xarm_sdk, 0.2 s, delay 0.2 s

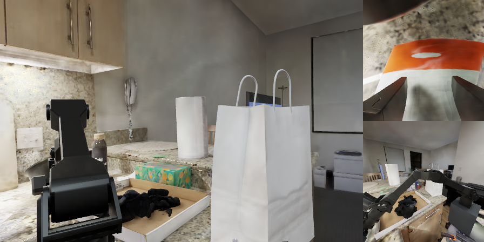R 262 596 45, 22 67 -71, 95 -32 -1, 35. Camera -152 -265 326, 81 59 -3, 59 -81 -2
arm.set_servo_cartesian([262.4, 595.9, 45.0, -179.4, -45.1, 71.0])
arm.set_gripper_position(351)

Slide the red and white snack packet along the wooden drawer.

arm.set_servo_cartesian([237.7, 595.2, 40.3, -179.4, -44.2, 73.5])
arm.set_gripper_position(357)
